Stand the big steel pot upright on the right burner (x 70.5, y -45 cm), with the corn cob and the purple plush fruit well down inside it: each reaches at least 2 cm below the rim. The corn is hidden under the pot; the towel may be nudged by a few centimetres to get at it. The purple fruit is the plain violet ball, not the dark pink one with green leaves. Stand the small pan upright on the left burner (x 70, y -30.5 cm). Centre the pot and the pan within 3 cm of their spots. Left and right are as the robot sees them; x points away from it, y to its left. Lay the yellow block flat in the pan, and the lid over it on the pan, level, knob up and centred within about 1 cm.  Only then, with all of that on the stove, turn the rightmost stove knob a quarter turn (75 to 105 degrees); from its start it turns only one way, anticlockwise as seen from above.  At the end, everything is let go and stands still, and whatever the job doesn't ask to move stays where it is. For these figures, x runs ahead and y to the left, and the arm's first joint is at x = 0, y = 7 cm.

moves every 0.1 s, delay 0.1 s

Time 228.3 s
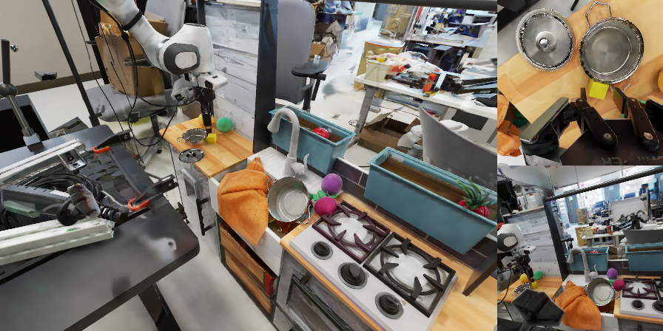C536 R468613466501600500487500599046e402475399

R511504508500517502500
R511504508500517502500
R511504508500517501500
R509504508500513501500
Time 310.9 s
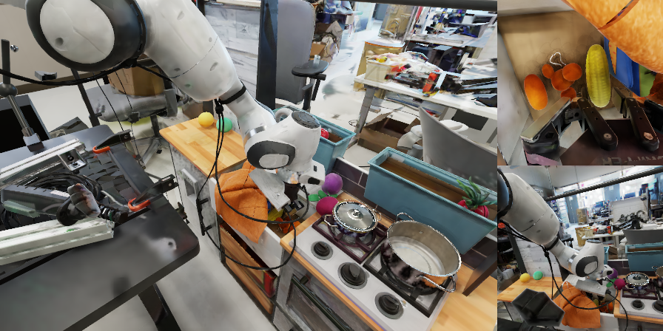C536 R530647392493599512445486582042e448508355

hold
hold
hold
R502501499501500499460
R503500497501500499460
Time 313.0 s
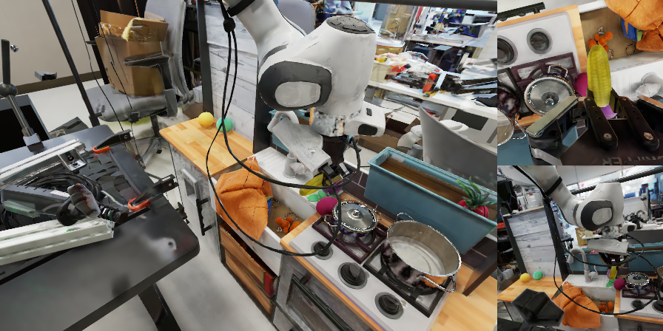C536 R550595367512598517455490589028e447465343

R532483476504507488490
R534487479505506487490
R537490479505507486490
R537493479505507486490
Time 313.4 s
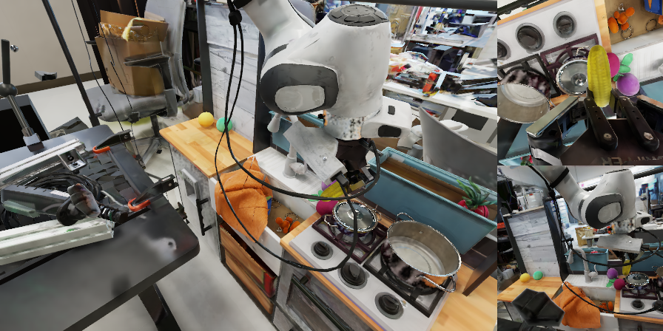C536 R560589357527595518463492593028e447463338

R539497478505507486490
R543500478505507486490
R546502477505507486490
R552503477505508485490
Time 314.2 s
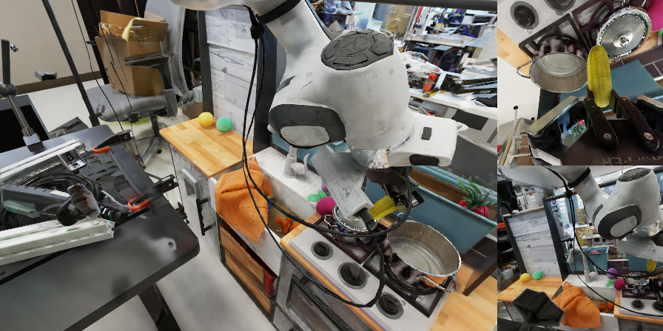C536 R580585341554583518480492598028e451473327

R554508475505509483490
R545523480504506487490
R536534485503504491490
R529533490501502493490
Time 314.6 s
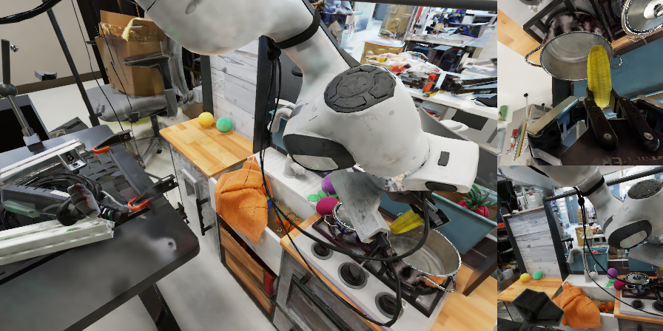C536 R589587336564575516486490599028e454483323

R523533494500501494490
R519529497500500494490
R517525499499499495490
R515521499499499495490
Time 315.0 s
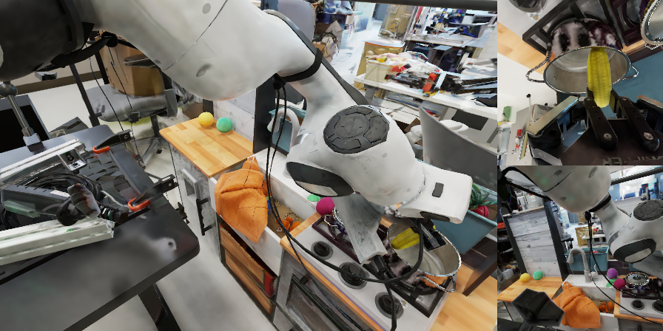C536 R593598333566574516489488599028e454497324

R514514499499499496490
R513512499499498496490
R512510500499498497490
R511511500499498497490
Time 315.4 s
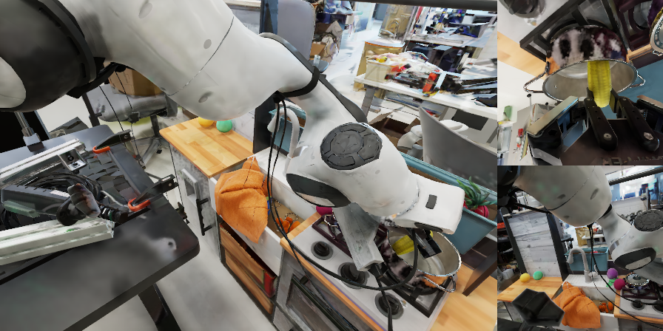C536 R594602333567573516490488599028e454504325

R510512500499498497490
R509513500499498498490
R508514500499498498490
R508511500499498498490
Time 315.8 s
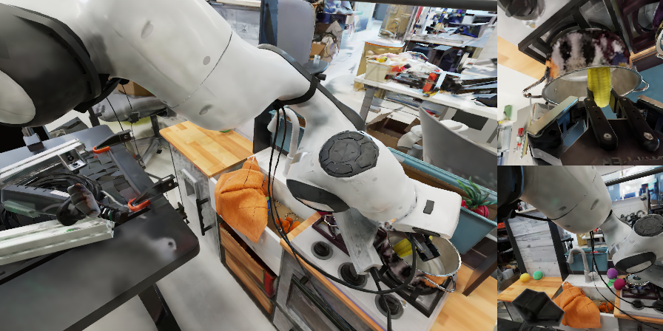C536 R594604333568572516490488599028e453508325

R508508499498498498490
R508505500499498498490
R507503500
R507503500
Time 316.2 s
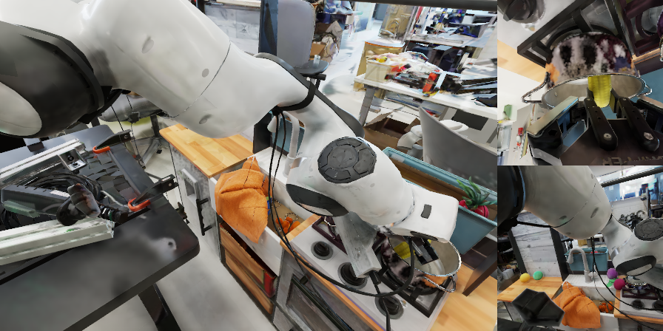C536 R595606333568572515489489599028e453511326

R506503500
R507500498
R508496497
R506496497
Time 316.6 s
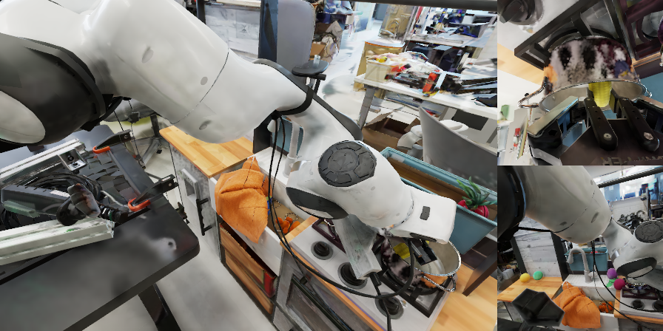C536 R595608334568572516487489599027e452513326

R506495497
R505495497
R505495497
R505495497
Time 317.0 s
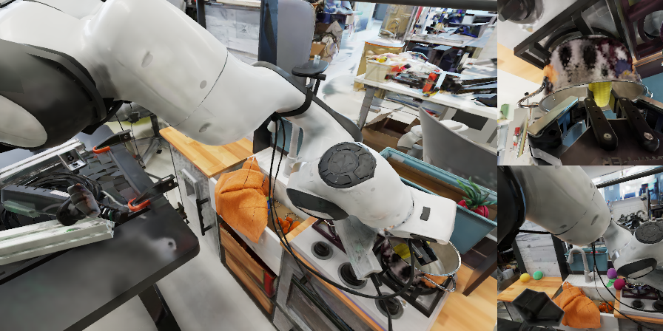C536 R595608334568572516487490599027e452514326

R505495497
R504495497
R504495497
R503495498
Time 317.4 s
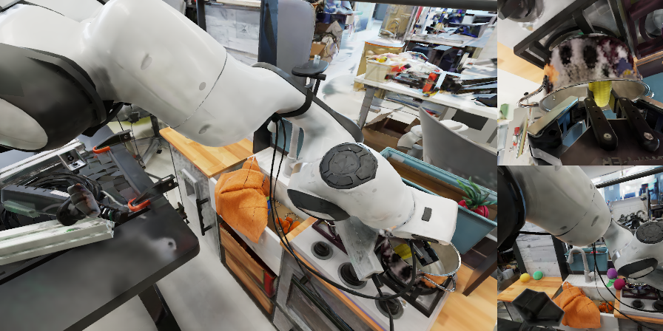C536 R596608334568571517487489599027e452515326

R503496498
R502496499
R502496499
R501496500
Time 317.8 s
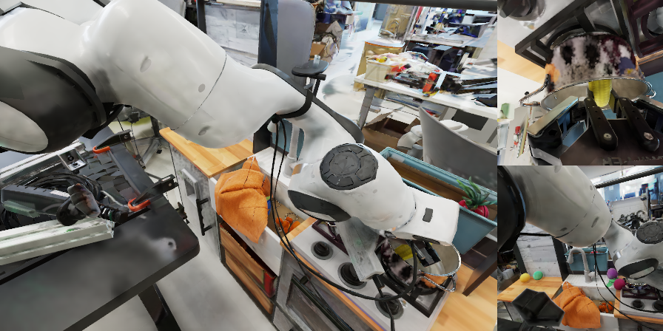C536 R596608333568571516487489599027e452515326

R501497500
hold
hold
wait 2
R500499500499500501514
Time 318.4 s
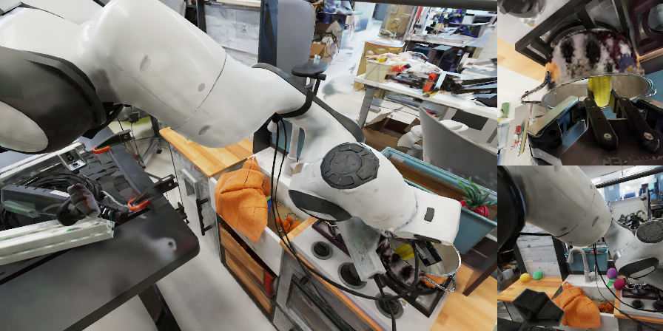C536 R596607333569571516488489599027e452515326

R499499500499500501511
R500499501500500500511
R500499501500499500505
hold
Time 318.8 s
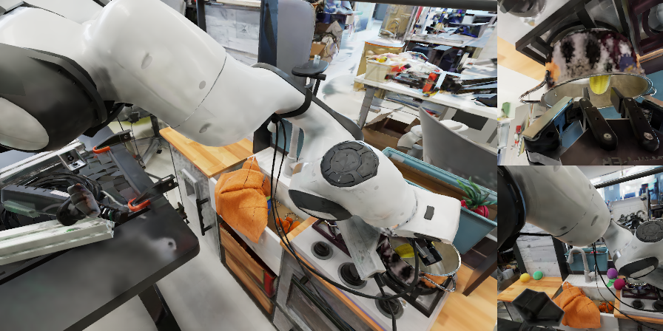C536 R596607333569571516488490599038e452515327

hold
hold
hold
hold
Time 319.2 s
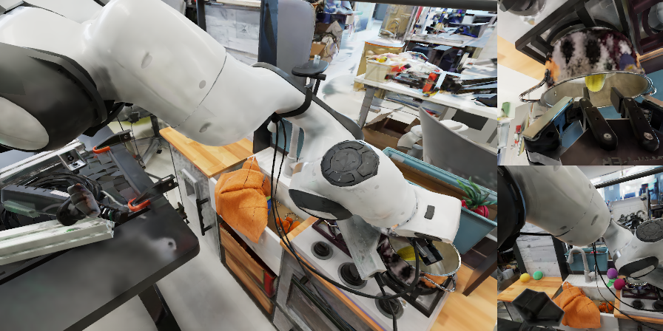C536 R597607333569571516488490599038e452515327

hold
hold
R489483499
R479466499
R469461509498494501500e508416469
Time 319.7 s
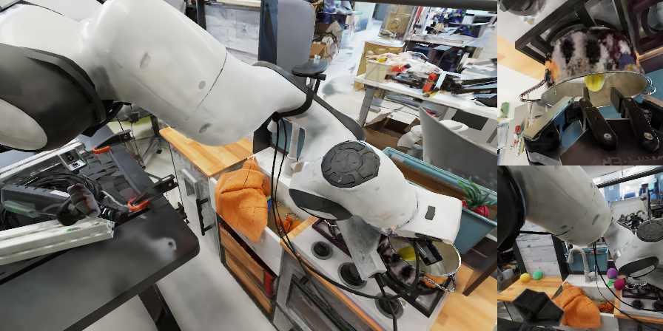C536 R596606333569570516487490599038e452512325

R460463521497488503500
R462475520497489504500
R460489525495486504500
R459501528493483504500
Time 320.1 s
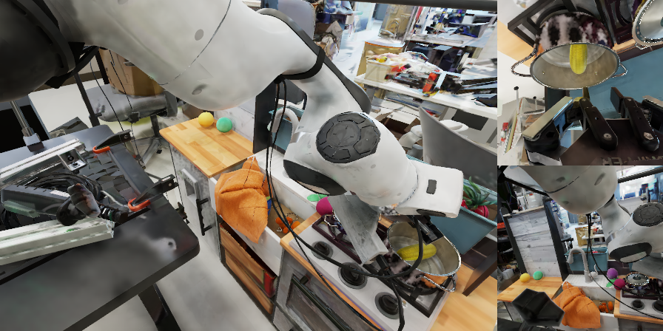C536 R591595339567570523478489597038e454496318

R464506524494485503500
R466507527494484503500
R467506529494482503500
R471504524495484503500
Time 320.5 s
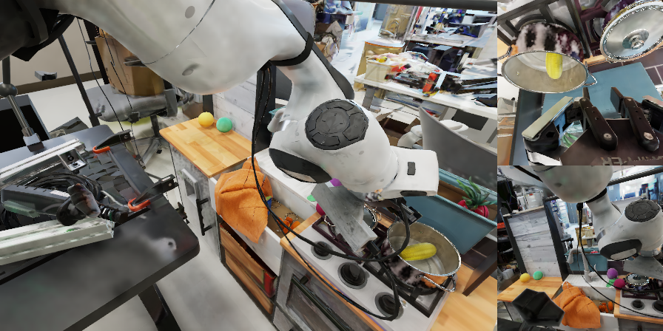C536 R583595349561573531462493592038e453489315

R471503526495483503500
R470503528494481503500
R473503524495484503500
R472503526495483503500
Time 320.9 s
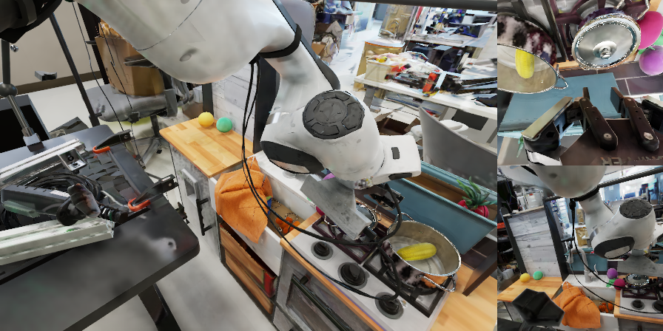C536 R576596359553576538445496583038e453485314

R471504528495481503500
R475504523495484502500
R476507526495484502500
R476509528495483502500
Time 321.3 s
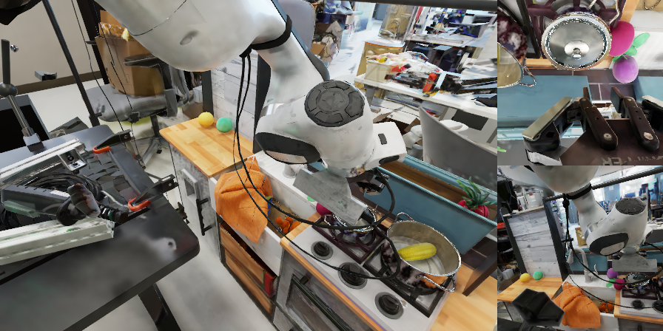C536 R569596369544578545430498572038e453483315

R480510525495485502500
R485512523496491501500
R490514519497496501500
R492515516497499500500
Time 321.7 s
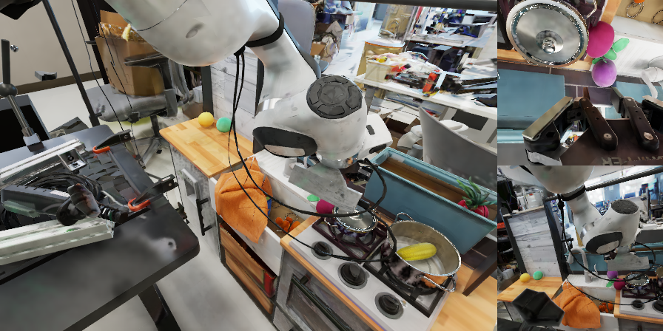C536 R564598378536580549421498561038e453482317

R495517512
R497517508
R500516505498502500500
R502515502498503499500
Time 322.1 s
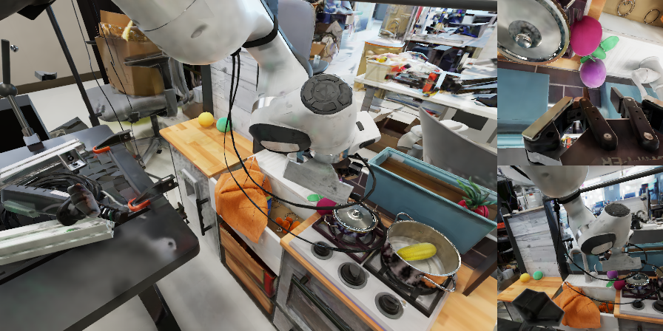C536 R560600384533580549419498558038e453483319

R503514502498504499500
R504514502498504499500
R505514503498504499500
R506513501498505499500
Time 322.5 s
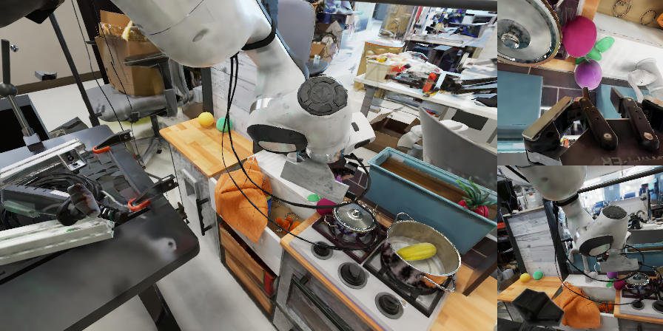C536 R559602386532581550418498557038e453483320

R508511499499505498500
R509510497499505498500
R509509495499505499500
R509509495499505499500
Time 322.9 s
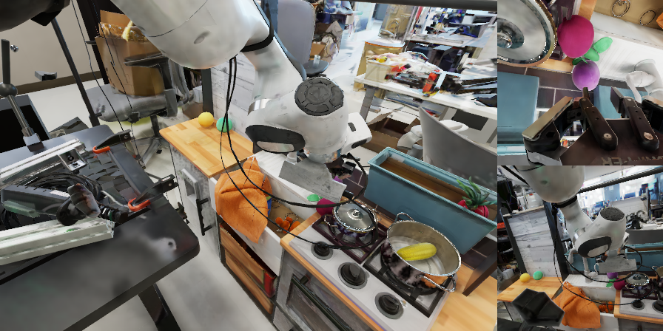C536 R558602387532581549418498557038e454484321

R509509496499505499500
R508508497499505499500
R506506499499504499500
R504503500
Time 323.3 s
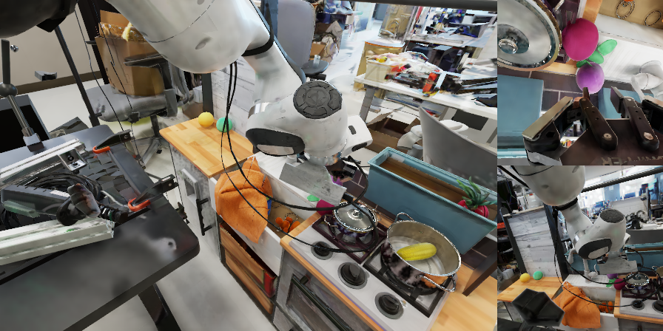C536 R560604386535581547420499560038e454485322

R502500500
hold
R500498499
hold
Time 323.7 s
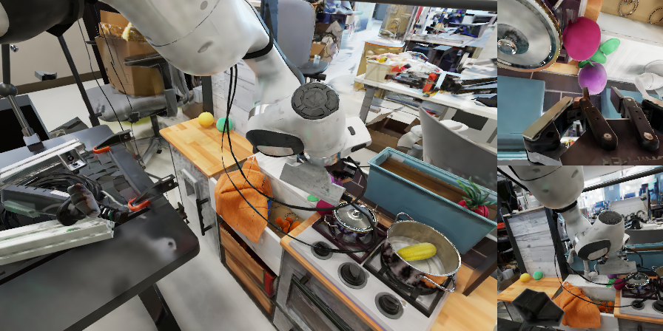C536 R561605386536581546421500561038e454486324

hold
R498500500
R498500500
R498500500
R498500500
R498500500
R498500500
R498500500
R498500500
R498500500
R498500500
R498499500
R498499500
R502507504500499500535
R506514508500499500535
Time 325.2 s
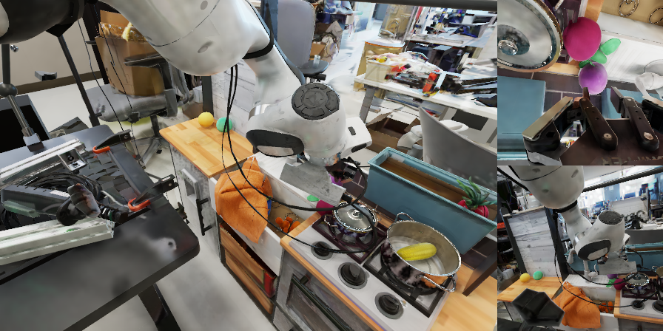C536 R561605386536581546421500561039e454487324

R509522512500499500533
R514527515501499500524
R518528516501500500515
R520527514501501499507
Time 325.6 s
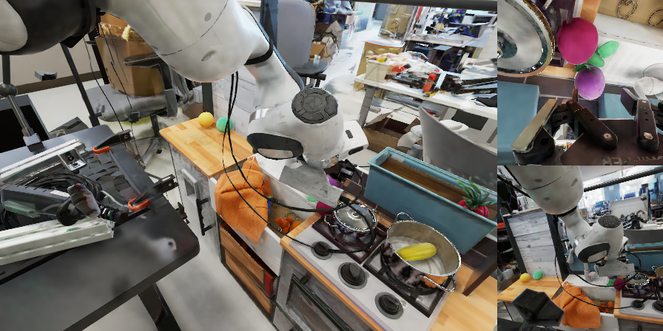C536 R561609389534582547420499560070e454490326

R520524511
R517517507
R515514505
R514512504
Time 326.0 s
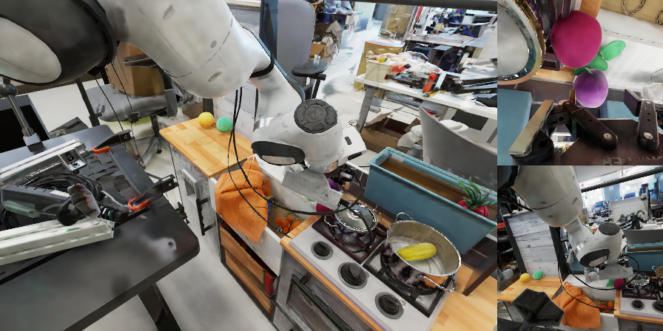C536 R563614392535581547420500560073e454497330

R514512504
R513513504
R512513505
R512514505
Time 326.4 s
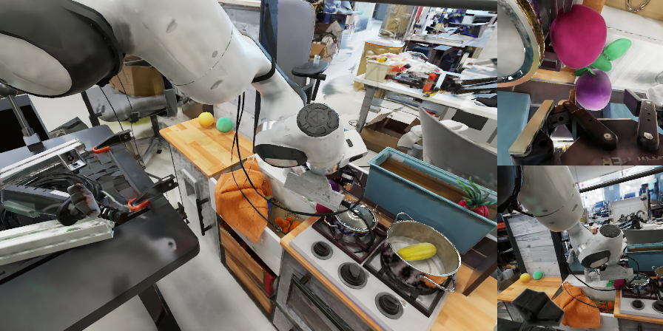C536 R565617394535581547420500559073e454501333

R510511503
R509509501
R508507499
R507506498
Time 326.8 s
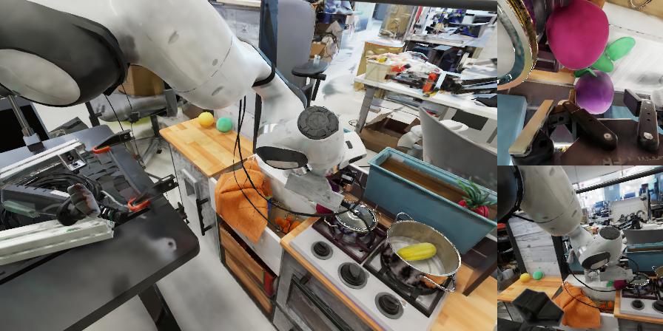C536 R566619395535581547420500560073e453504334

R507505498
R506505498
R506504498
R505503499
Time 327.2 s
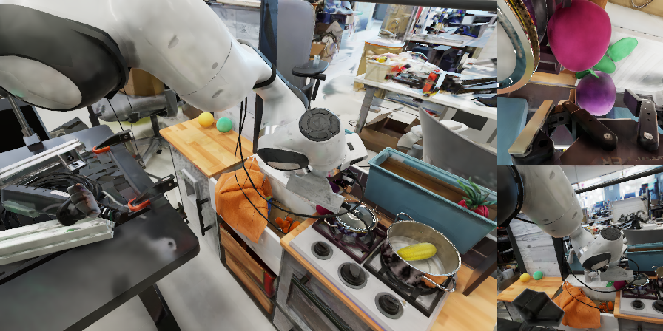C536 R566619395535581547420500560073e453505335

R504502499
R502500500
hold
hold
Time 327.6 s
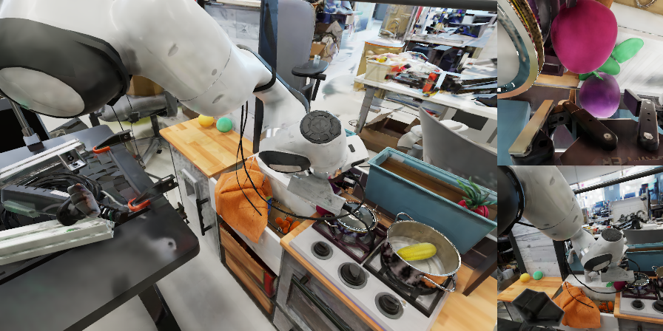C536 R567620395536581547421500561073e453508335

hold
hold
hold
R499499500500500501460
R499499500500500501460
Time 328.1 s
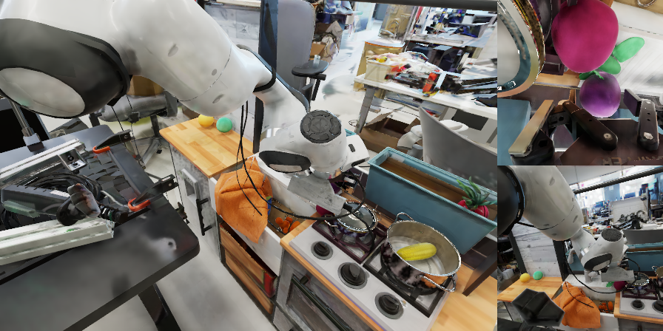C536 R568620395536581547421500561072e453508335

R499499500500499500460
R499499499500499500460
R499499499500499500460
R499499499500500500460
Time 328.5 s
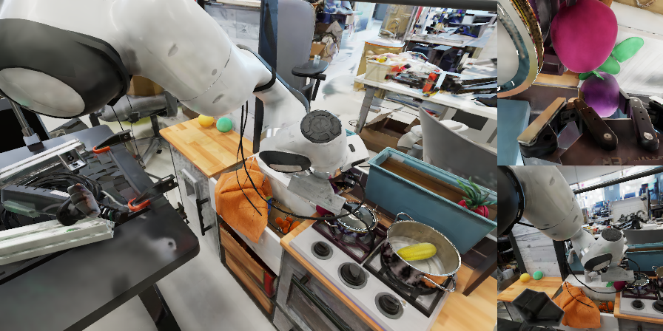C536 R568620395536581547421500561051e453508335

R499499499500500500460
R499499499500500500460
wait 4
R495487494
R490476489
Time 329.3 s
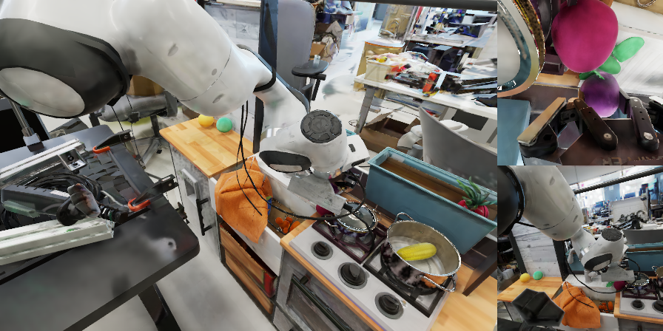C536 R568620395536581547421500561051e453507335

R487465483
R483458480
R482451471
R482447463
